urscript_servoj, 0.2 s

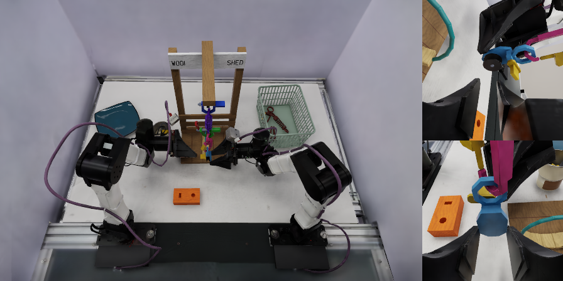R joints 27 100 35 54 -63 -8, 258 -2 118, -2 100 -9, 100 1 -5, 34. L joints -12 107 36 55 75 -51, 273 72 123, 4 -100 -6, -41 -7 91, 21. Camera -165 14 956, 51 -1 -86, 0 -100 1
servoj([0.4744, 1.7533, 0.6074, 0.9351, -1.1005, -0.1341]) # right
rq_move(150) # right
servoj([-0.2157, 1.8657, 0.6355, 0.9626, 1.3124, -0.8904]) # left
rq_move(188) # left

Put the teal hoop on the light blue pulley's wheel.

servoj([0.4786, 1.7479, 0.6021, 0.9413, -1.0994, -0.1321]) # right
rq_move(255) # right
servoj([-0.2082, 1.8950, 0.7598, 0.6344, 1.3478, -0.2508]) # left
rq_move(184) # left
